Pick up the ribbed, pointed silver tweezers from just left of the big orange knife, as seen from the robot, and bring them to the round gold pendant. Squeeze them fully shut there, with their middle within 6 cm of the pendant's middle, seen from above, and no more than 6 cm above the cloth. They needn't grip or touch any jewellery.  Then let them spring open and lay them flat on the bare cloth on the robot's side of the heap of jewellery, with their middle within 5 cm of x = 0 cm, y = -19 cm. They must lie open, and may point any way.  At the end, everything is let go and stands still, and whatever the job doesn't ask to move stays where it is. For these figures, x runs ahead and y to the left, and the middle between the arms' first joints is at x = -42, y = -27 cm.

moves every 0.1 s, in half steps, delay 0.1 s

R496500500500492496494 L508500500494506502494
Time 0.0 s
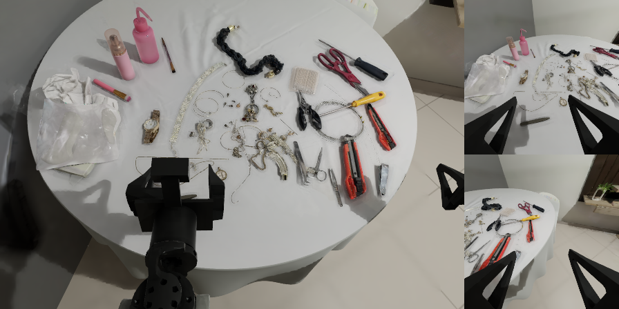C561 R609607305496536593600498505089e611596146 L482605299495534594600503504089e495596140

R492500498502484494494 L520500503486514503493
R492500498505474490490 L528498505480520507489
R490502495505468488493 L534490510478526509493
R494506494503466486489 L547492513476528507489
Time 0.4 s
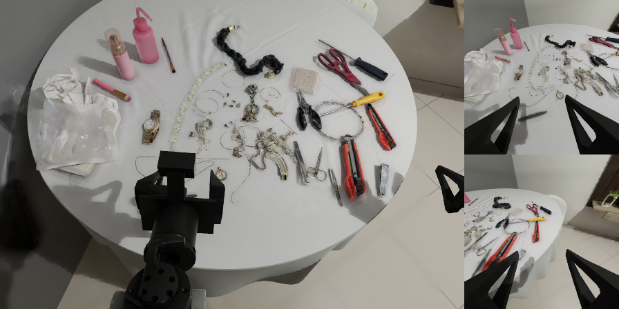C561 R606606305487534593599495516080e617595146 L484607299501544590600505497079e490597142

R494504494503468484493 L547494513476526509493
R490504493503468484490 L561498511474526509490
R490504495505468486494 L569500512474526509493
R496504498502480492500 L543496512486516505500
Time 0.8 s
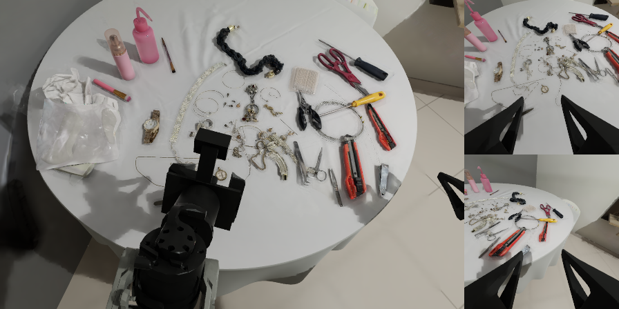C561 R603606304466533588590485541064e636592148 L497608300516562576597506475063e475599153

R498504498500484492493 L544502510488512505493e299450595
R492502498502482492493 L556514505481512509493e295438623
R494502498504478492500 L578522504476516509500e306432654
R498502500502486494500 L566518503478514509500e334436641
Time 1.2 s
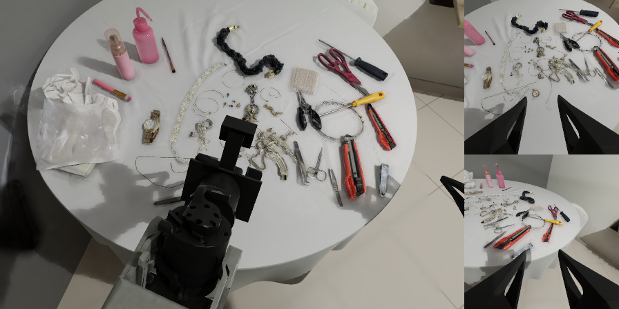C561 R603607303456534583583479552055e645589150 L505607302521566572595504469053e456596164

R496500502500486494494 L564522503479510511493e374446640
R494498502502482492494 L566528503481508511493e415460632
R494500500504480492500 L580528506483508509500e455476624
R498500502502488494500 L562518507488504507500e471482599
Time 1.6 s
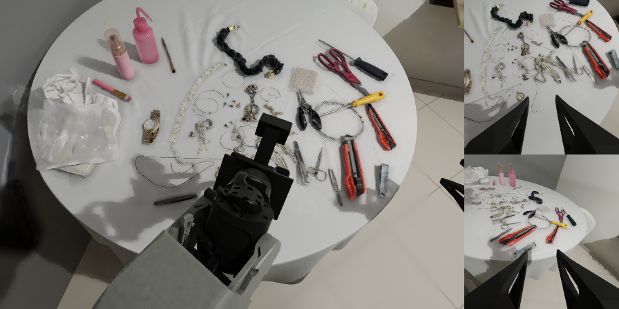C561 R601607302448535578575475562049e652587153 L517611302524573565593503463046e442591180

R496502500502486494493 L565514511492500504493e504500578
R492500500502480492493 L569512514496498502493e533516560
R494502500503478490500 L573512516498496500500
R500498504502488494500 L556506505
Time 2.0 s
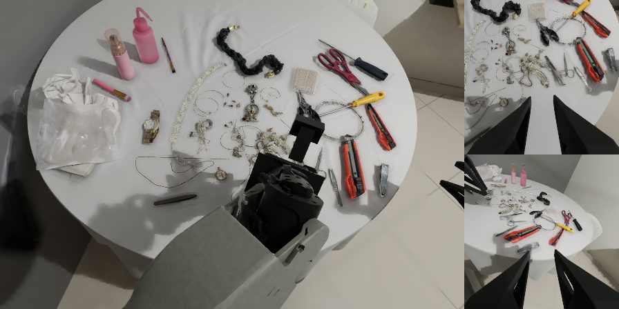C561 R600607301440537571565471570041e658585156 L529614304521577561593503464038e443591194

R498498502504486494493 L558512499500496498493e537516524
R492500498502482494493 L560520501500492500493e543518524
R492502498502478492500 L574520508500490500500
R498498504504486494500 L558506505500494496500
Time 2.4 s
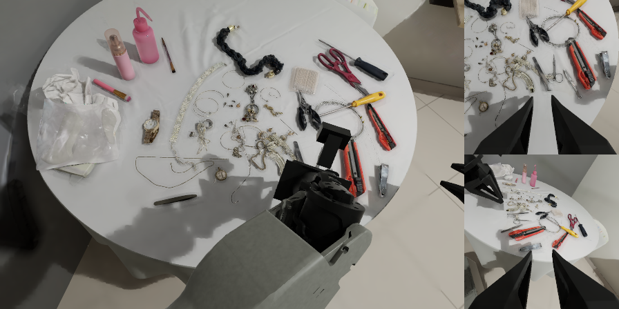C561 R599607300433538564555467577034e664583160 L540619304518577561595503468031e452596197

R498498504504488494500 L554510501502492496500
R496500502502486494500 L544520500502488500500
R494502500500486494500 L548520503502486500500
R500500504502488494500 L554516495500492498500
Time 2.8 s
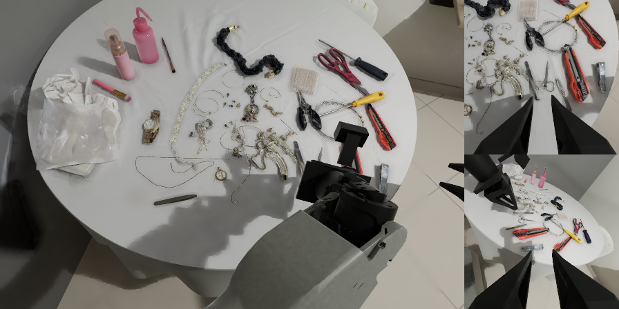C561 R598607300429540558546464581034e668581165 L548621306514576563597502476031e464600198

R498500502502490496500 L540514496500494500500
R500500502502494498500 L524508499502494500500
R496500500502494498500 L518508497502494500500e547512474
R496502498500494498500 L516508497500492500500
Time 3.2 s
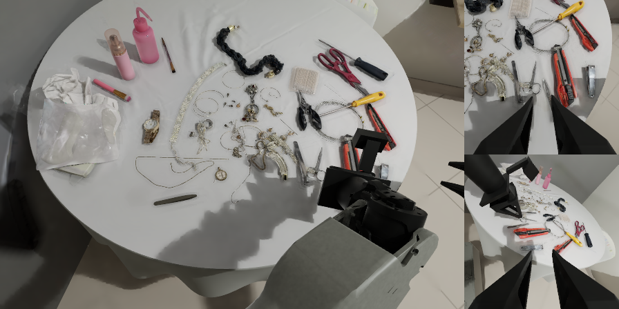C561 R598607301426541554540462583034e671580167 L556624305511576564598501481031e473603196

R498500500500494496500 L522512493498494500500
R498500502502494496500 L524510491500496500500
R496500502502492498500 L518508495500494500500e550508473
R496500502500494498500 L518510495500494500500e556508469
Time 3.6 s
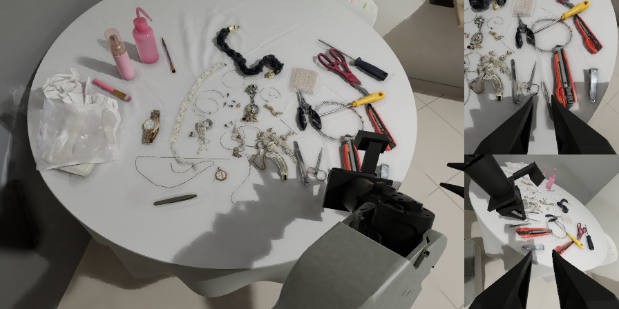C561 R597607300425542551535460585034e672579169 L557625306508575565599502486031e481605192

R500500502 L518508493
L514504493
L506500496e512502493
Le510500495
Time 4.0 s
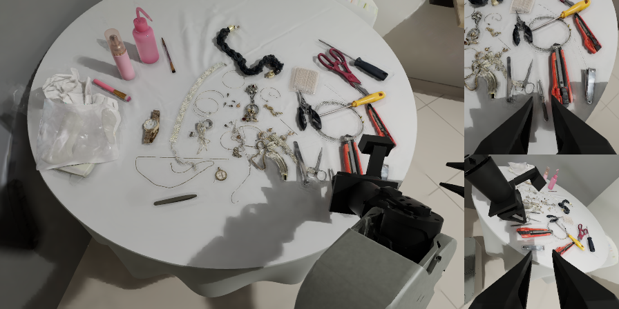C561 R597607300424543550533460585034e673579170 L560627305507575565599501488031e488606188

hold
L504500496
hold
hold
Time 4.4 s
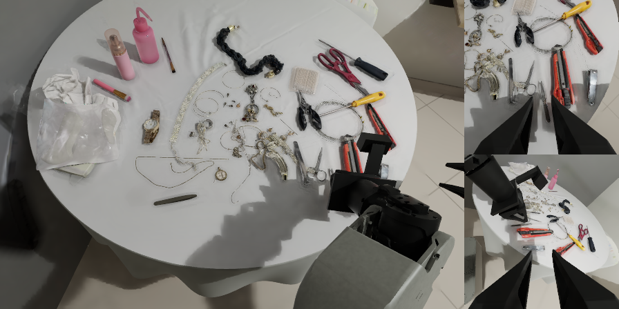C561 R597607300424543549533460586034e673579170 L559626306506575566599502489031e488606188

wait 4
L500506500500498502495
L502512498500498502495
L502512498
L502512498e527502473
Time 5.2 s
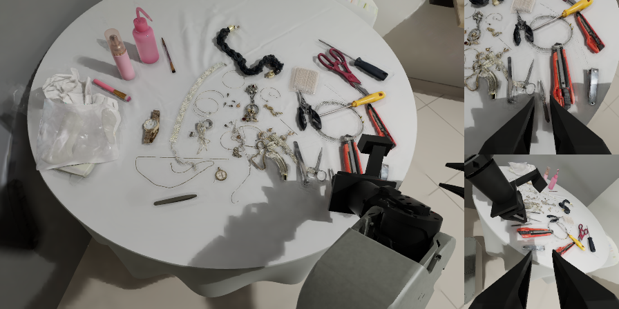C561 R597607300424543549533460586034e673579170 L560627305505576565599503489026e490606187

L500514500e534502468
L504514492
L508514492
L502514500
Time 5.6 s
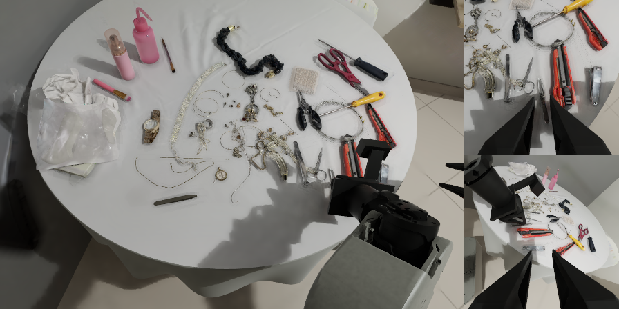C561 R597607300424543549533460586034e673579170 L560629305504575566599503490026e494606183

L500512502
L496510502
L496508502
L496510502
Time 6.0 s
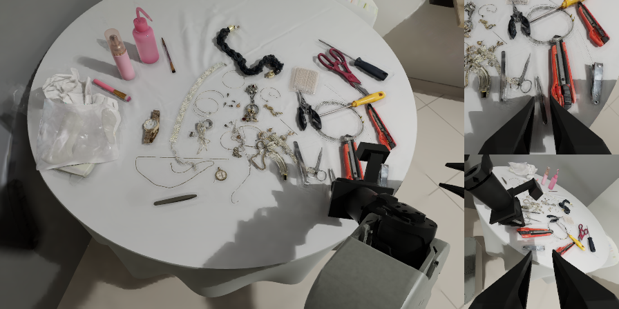C561 R597607300424543549533460586034e673579170 L560632304505576565599502489026e494606183

L498512502
L500512502
L498512502
L498510504e508500492
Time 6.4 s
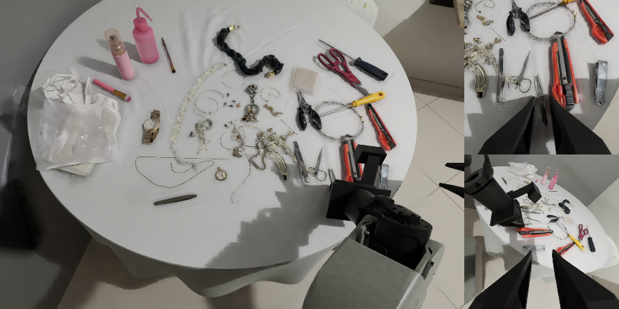C561 R597607300424543549533460586034e673579170 L561634304505576565599502490026e493606183

L500500500
L500500500
hold
hold
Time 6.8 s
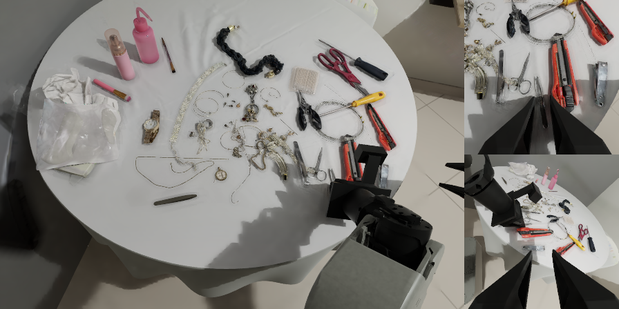C561 R597607300424543549533460586034e673579170 L561634305505575566599503489026e494606182

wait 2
L498502500502500500495
L500502500502500500495
L500500500500500500495
L498500502500500500495
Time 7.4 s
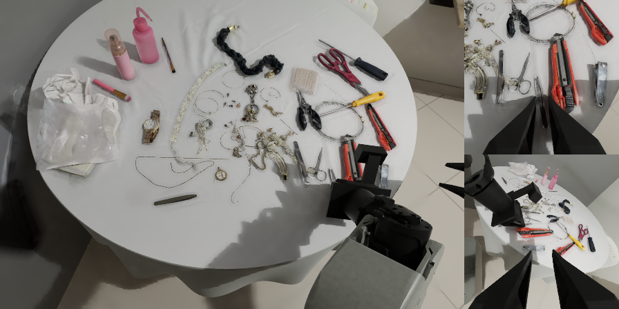C561 R597607300424543549533460586034e673579170 L561634305505575566599503489020e494606182

L500500500500500500495
L500500500500500500495
L500502500500500500495
L500500500500500500495
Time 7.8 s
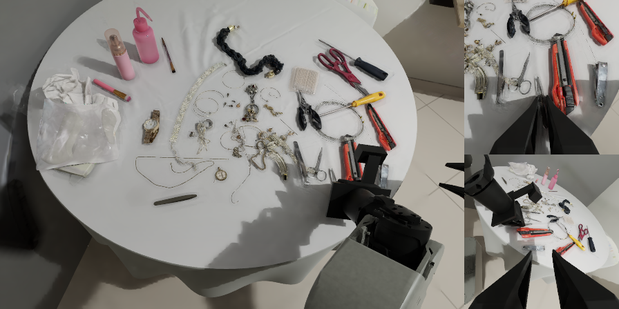C561 R597607300424543549533460586034e673579170 L561634305505575566599503489014e494606182

L500502500500500500495
L500502500500500500495
L500500500500500500495
L500500500500500500495
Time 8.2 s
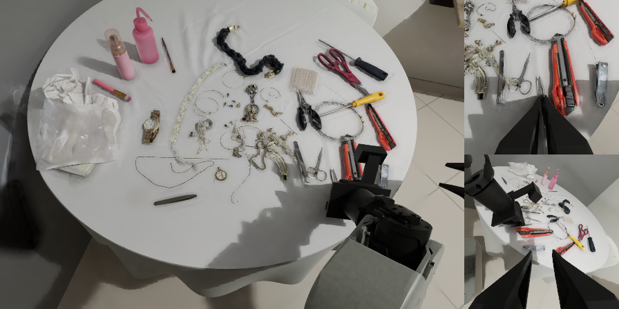C561 R597607300424543549533460586034e673579170 L560634305505575566599503489008e494606182

L500502500500500500495
L500500500500500500509
hold
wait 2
R480500507502490496500 L494484502500504500500
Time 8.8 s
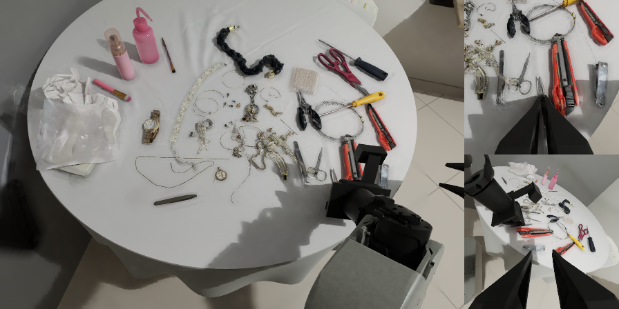C561 R597607300424543549533460586034e673579171 L561634305505575566599503489008e494606182

R457500512502480494500 L490466501500508500500
R441496521504474492500 L470458500500518500500
R438492531507474490500 L451452509502526500500e417494520
R448490529507478490500 L441462513504522502500e409490525
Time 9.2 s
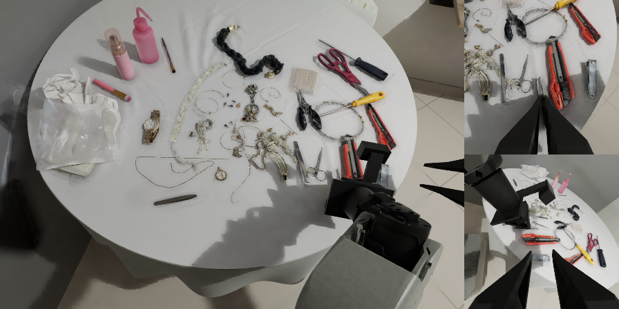C561 R587608301420546538519459589034e673580180 L559629304513576564598501479008e488606183

R444492527507478490500 L437474513504522504500
R439496525507476490500 L444480507502528502500
R443496525506478492500 L448482503500526502500e365460555
R440490527506478494500 L437482509502526504500e353444562
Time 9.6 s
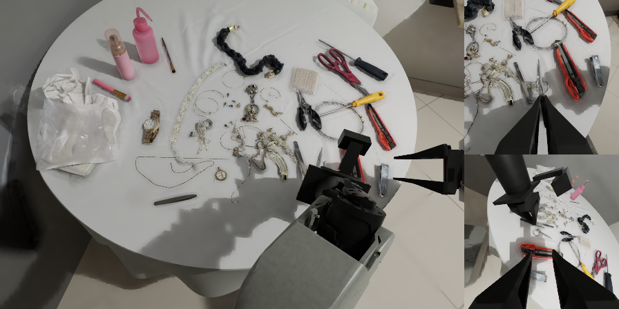C561 R575609304418551526500456590034e670583194 L549625305523575562593501464008e469602189

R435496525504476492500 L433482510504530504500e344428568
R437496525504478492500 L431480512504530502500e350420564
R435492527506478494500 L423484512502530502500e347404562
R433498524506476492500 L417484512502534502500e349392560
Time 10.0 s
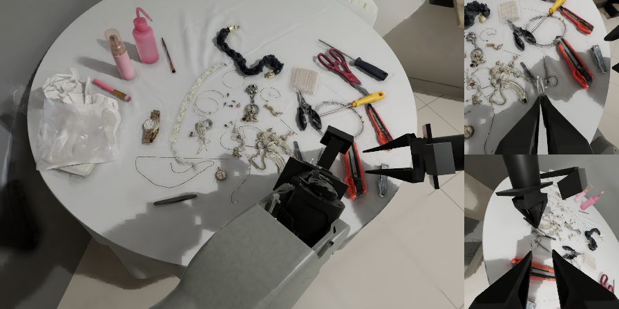C561 R563609307418555513483454587034e663587207 L542623306532575557586502450008e448593198

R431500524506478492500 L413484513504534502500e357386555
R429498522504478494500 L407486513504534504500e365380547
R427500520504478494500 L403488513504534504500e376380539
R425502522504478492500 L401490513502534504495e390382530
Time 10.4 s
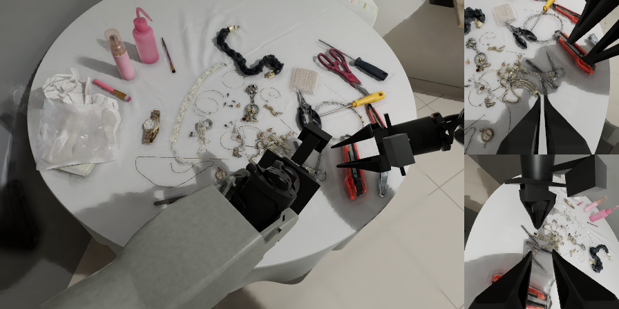C561 R550611310420560501466453582034e655589220 L533622306543575551576501435006e429579205

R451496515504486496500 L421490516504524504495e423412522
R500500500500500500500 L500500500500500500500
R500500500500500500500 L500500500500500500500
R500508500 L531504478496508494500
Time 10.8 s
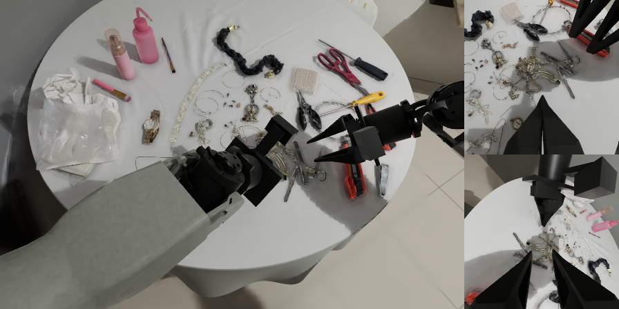C561 R542611312421561496459453578034e648590227 L522622309545575548570504428000e417567209

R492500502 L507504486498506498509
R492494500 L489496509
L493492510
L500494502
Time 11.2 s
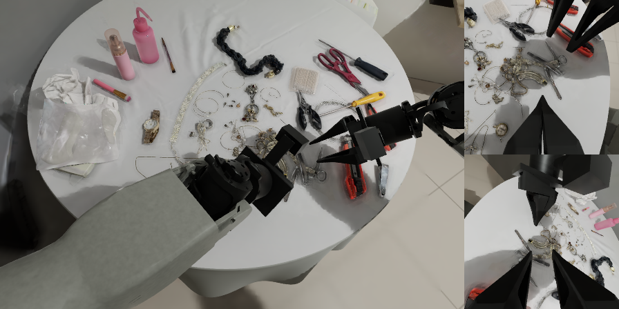C561 R542612312422562495459454578034e648590227 L525623305549575544567499426000e418568209

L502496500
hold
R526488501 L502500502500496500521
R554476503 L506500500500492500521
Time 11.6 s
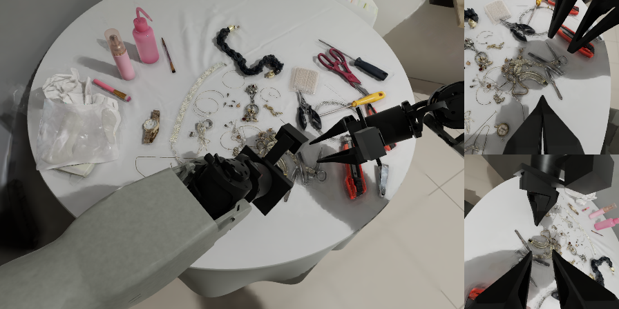C561 R542611312422562495458453578034e649589227 L525623305549575545567500426004e418568209

R544482500 L506500500500494500512
R556488505 L521504491498490500500e512512503
R562486499 L522504493500482500500e520520501
R548490495 L524502493498486498500
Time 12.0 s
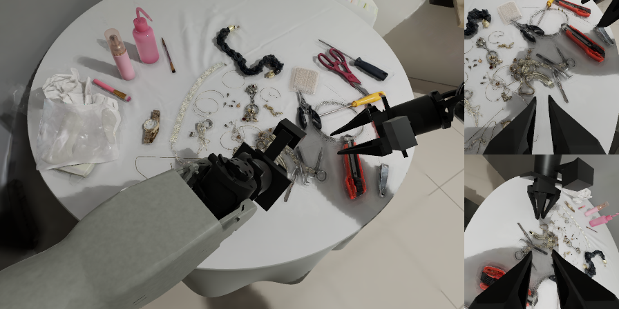C561 R551606314421562496459452578034e654587227 L524623307543575550574503433020e420570209

R556492501 L528502493498486498500
R556488501 L522504497500484500500
R554488499 L526504493500486498500e522520505
R534498498 L522504491498494498500e505502514
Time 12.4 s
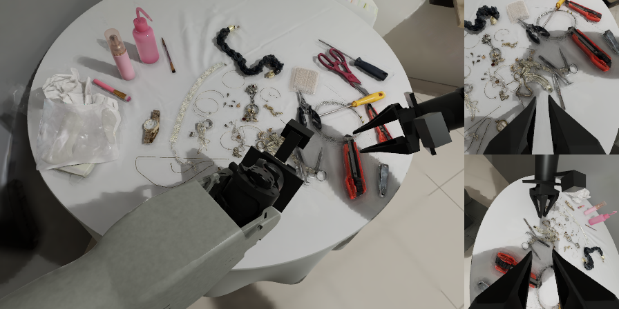C561 R561604314421561495459453578034e660584225 L527623308536575556581504442020e424575208

R526500497 L520504497498492498500
R526496497 L511496511502484500500
R526498495 L520500507502484498500
R524500495 L528510491498492496500e517512511
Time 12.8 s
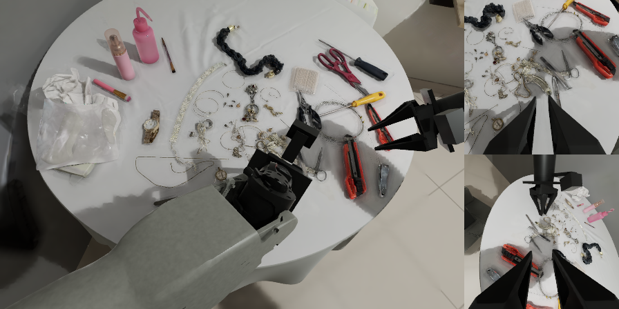C561 R566602314421562496459452578034e663582224 L528623309531575559585506448020e427577209

R516500499 L525516487496494498500e507502516
R506500498 L512508501
R502502496 L505498518502492500500
R500502496 L509504513502492498500
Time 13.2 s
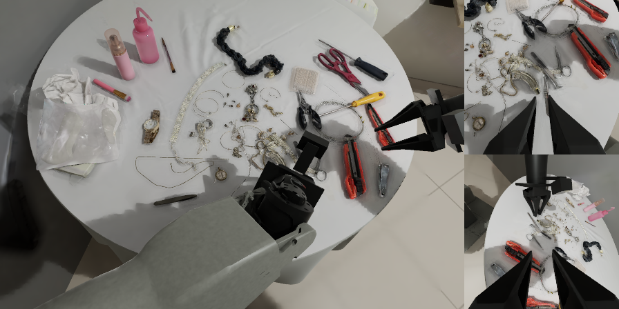C561 R569602314422562496458453578034e665581223 L533627306529576558588503452020e430579210

R500502496 L520510501
L512508497e506502508
L504506496e500496508
hold
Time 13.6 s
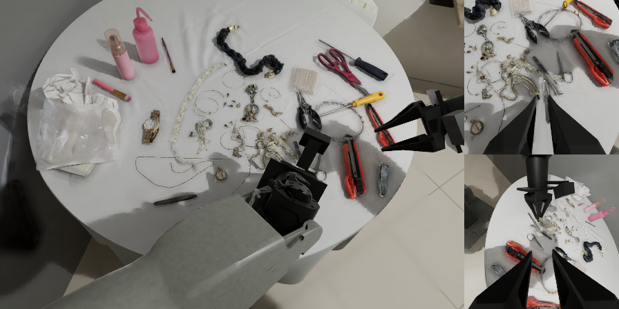C561 R569602314422562495458453578034e665581223 L535627307528575560589503454020e432580211

L498496506
L498498504
hold
hold
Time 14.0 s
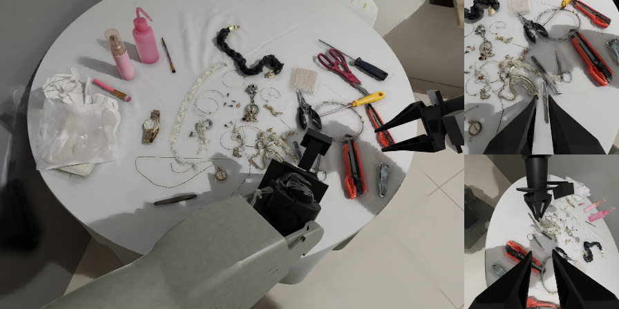C561 R569602314422562495458453578034e665581223 L536627307528575560589503454020e432580211

hold
L502504496500496500500
L504508494498494500500
L511512491
L513516489
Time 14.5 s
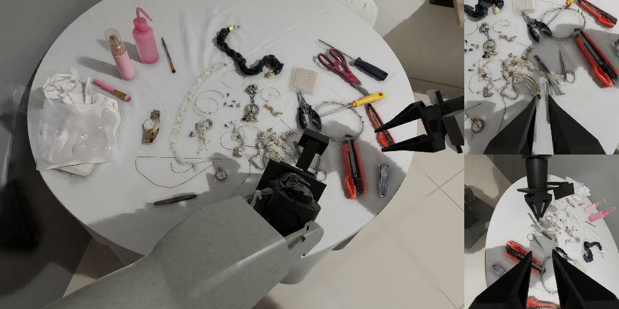C561 R569602314422562495458453578034e665581223 L534627308526575561590504457020e432580211

L508514494
L504516496500498500500
L506516494
L508514494
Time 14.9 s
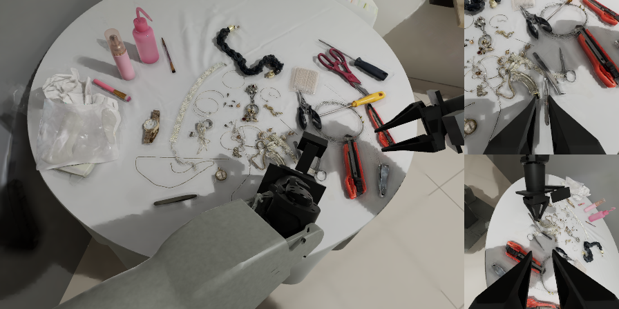C561 R569602314422562495458453578034e665581223 L535630307526575561591503458020e433581211

L506510496e500498506
L504508498e500496508
L504510500
L502508502
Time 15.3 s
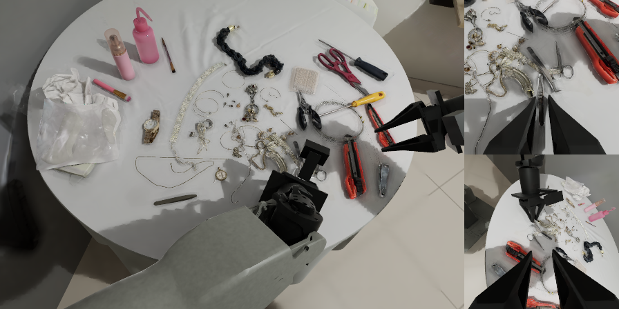C561 R569602314422562495458453578034e665581223 L537633305526576560591502458020e434582211

L500500500
L500500500
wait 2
L502500500500500500495
L502500502500500500495
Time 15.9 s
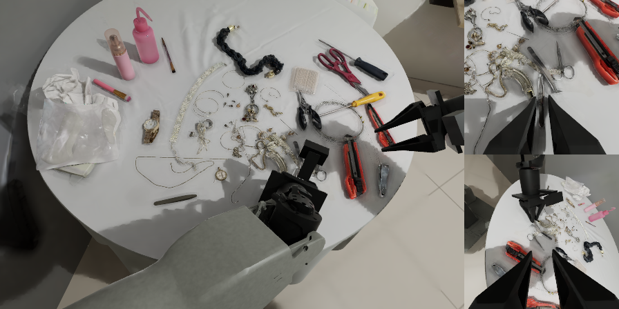C561 R569602314422562495458453578034e665581223 L537634305526576560591502458020e434582211

L504500504
L504502506
L506502508
L505502510
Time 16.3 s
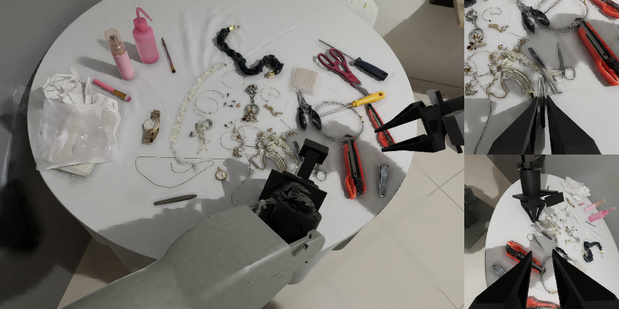C561 R569602314422562495458453578034e665581223 L536634306526575560591502458015e434582211

L504502506
L502506502
L502504500500500500495
L502504500500500500495
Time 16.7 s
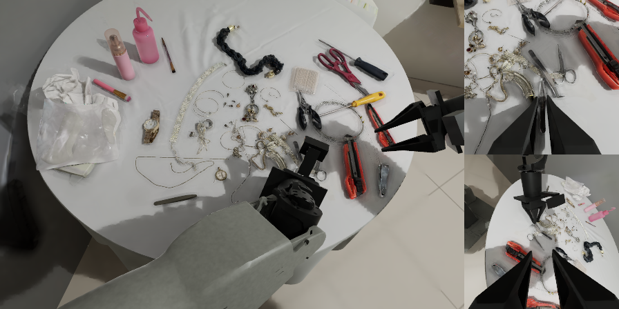C561 R569602314422562495458453578034e665581223 L537634307526575561591502459014e435582212

L500502500500500500495
L502500500500500500495
L502502500500502500495
L502502500500502500495
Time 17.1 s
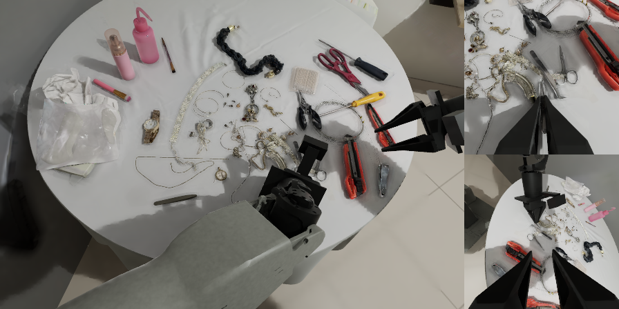C561 R569602314422562495458453578034e665581223 L536633308525575561591503459008e435582212

L502502498498500500495
L500502498498500500495
L500500500500500500509
hold
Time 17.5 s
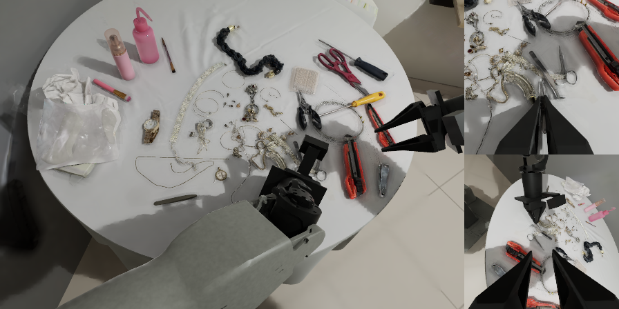C561 R569602314422562495458453578034e665581223 L537633308526575561591503458008e435582212

hold
hold
R478504503500496498500 L496486496
R456508504500494498500 L492472492500502500500
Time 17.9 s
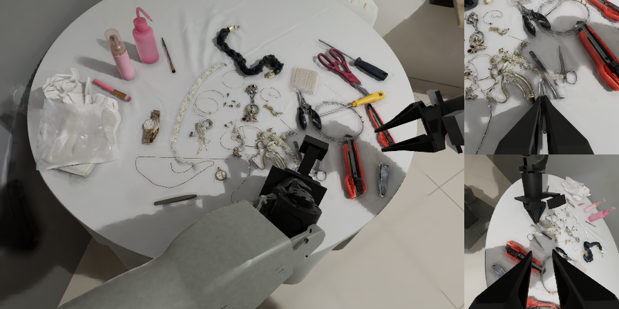C561 R569603314422562495458453578034e664581223 L537633308526575561591503458008e434582212

R433506508502492498500 L479458489500512500500
R423506512504490498500 L462448492502520500500
R435504513502492498500 L452454499502516502500
R437504515502494498500 L450466507502516504500
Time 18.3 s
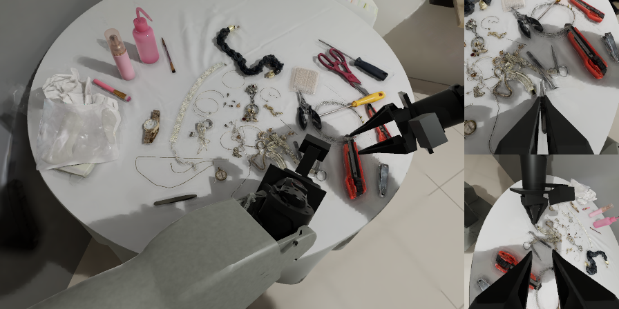C561 R557605313424564490452454575034e657584228 L534627304532576557587501450008e428576212

R431510512502492496500 L456474508502522502500
R439510513502494498500 L459476510504520502500e449438513
R433508508502494500500 L447484513504518502500e449436511
R432514506502494498500 L445484515502522500500
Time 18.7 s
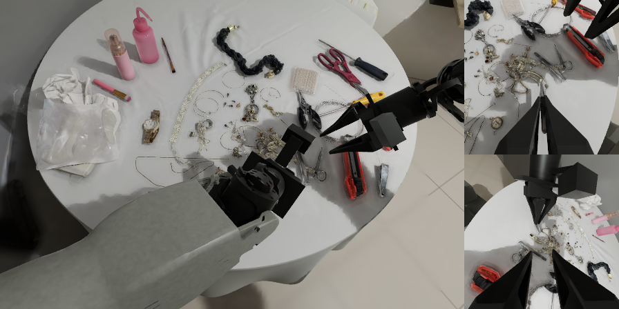C561 R545608314425565487447455572034e648586234 L527623305540576552578501438008e418566213

R440514507502494498500 L449486517502518502500
R434512506502494500500 L437494521504516504500
R432518506502496498500 L435496517504520500500
R440518507 L439500513502518500500
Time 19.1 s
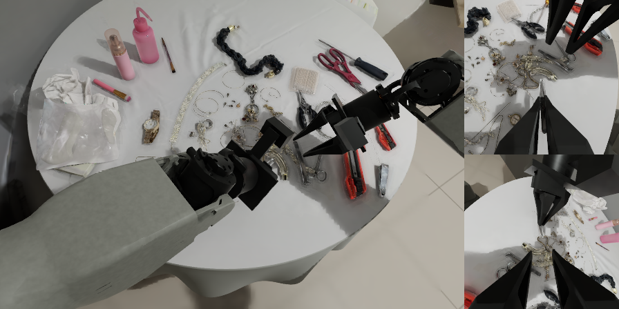C561 R534612315427567484444455570034e639588238 L518621307548575545568501426008e411556214

R440516501502496500500 L439502513502508504500
R448518501 L457500510
R456516504 L474502501502504500500
R462512502 L480504497
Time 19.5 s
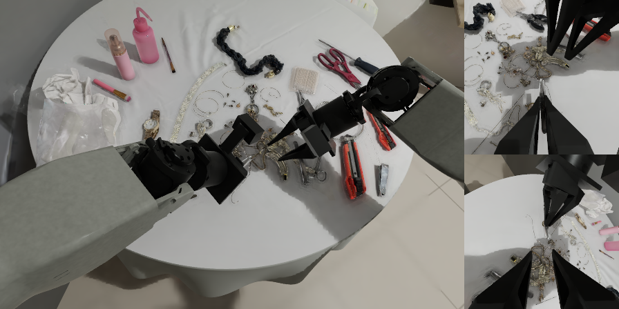C561 R523616314428567483442455568034e631590240 L507622309550576543563502422008e406550212

R474508503 L486500499
R480506503 L488498503
R482506505 L498496502
R482506503 L500496502
